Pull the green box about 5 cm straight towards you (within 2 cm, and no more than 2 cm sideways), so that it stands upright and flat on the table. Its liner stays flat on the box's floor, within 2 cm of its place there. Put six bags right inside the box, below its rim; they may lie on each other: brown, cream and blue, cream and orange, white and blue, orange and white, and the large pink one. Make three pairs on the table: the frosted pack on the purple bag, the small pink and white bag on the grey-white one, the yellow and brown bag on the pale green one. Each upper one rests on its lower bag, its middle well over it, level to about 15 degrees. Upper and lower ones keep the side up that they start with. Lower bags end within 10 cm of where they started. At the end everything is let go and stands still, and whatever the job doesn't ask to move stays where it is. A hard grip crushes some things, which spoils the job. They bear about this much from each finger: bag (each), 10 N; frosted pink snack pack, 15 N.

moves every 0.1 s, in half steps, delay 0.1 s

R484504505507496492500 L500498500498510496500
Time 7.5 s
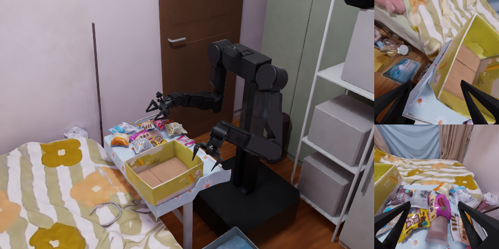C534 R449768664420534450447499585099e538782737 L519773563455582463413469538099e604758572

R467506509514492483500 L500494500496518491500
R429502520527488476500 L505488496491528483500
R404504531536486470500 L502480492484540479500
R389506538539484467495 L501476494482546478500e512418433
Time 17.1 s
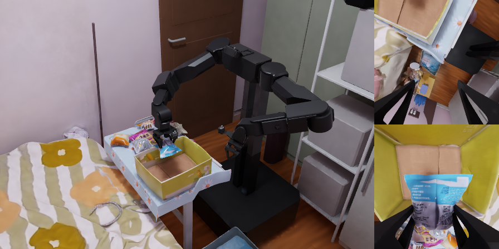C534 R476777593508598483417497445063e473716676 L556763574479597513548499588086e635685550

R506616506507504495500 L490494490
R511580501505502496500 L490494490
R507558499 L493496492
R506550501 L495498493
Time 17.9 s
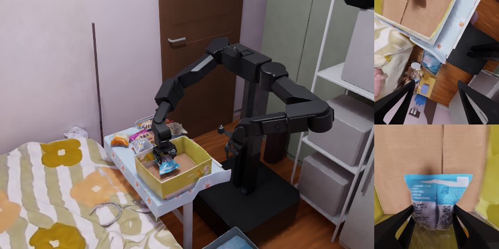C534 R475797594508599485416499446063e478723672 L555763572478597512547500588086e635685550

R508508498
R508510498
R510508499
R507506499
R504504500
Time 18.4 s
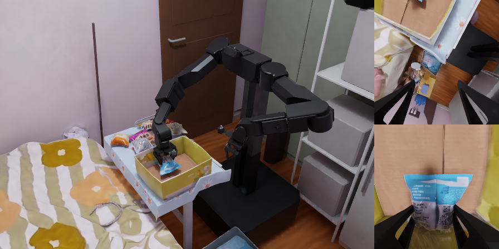C534 R476798594509598485416500446063e478723671 L555763572478597512547500588086e635685550

hold
hold
hold
R500500500500500500522
R500500500500500500522
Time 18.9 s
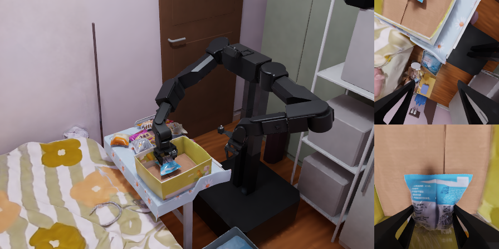C534 R476798594509598485416500446072e478723671 L555763572478597512547500588086e635685550

R495478497500500500513
R489458496
R489422491
R486392488
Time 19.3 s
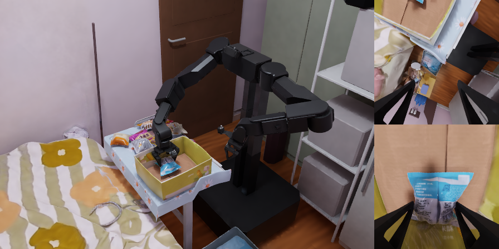C534 R477795595510599490416503446084e477722672 L555763572478597512547500588086e635685550

R487366490490504501500
R485362503492508502500
R468400523490524501500
R451438537486540501500
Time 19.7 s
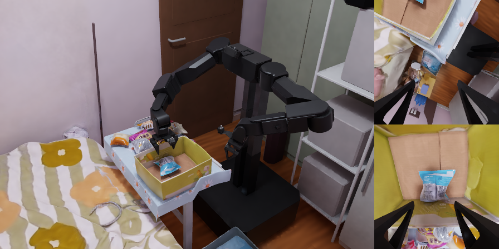C534 R473773595507599486410500456084e471717680 L555763572478597512547500588086e635685550

R440474558488548500500e458492594
R439498567491552500500e467498591
R440504569495550502500
R444500562491550500500
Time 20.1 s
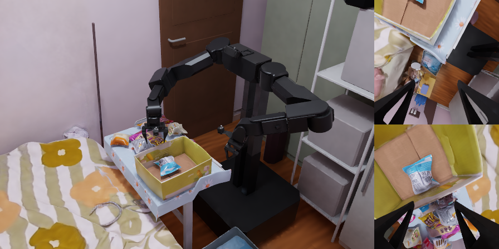C534 R459771607500598479400498495084e466717695 L555763572478597512547500588086e635685550

R444502562491552500500
R440498560490554501500e490504566
R439496559489554503500e491498560
R438498564494552503500
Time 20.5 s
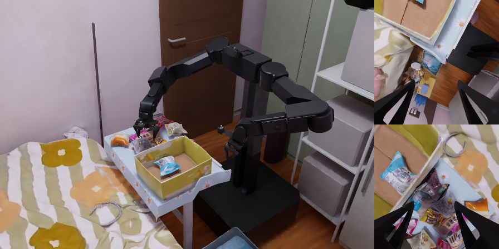C534 R445772618488596475407498538084e464720707 L555763572478597512547500588086e635685550

R441504563496552502500
R442506561494554503500
R436498560493554505500
R435496562493554505500
